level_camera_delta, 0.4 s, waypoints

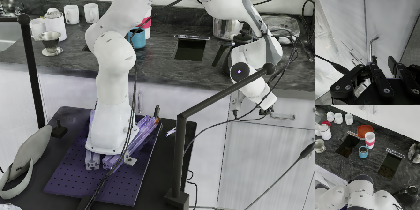R 459 858 1279, 53 71 46, 18 -63 76, 30. Camera 807, 0 56 83, 100 0 0

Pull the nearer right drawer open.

R507530494502499496501
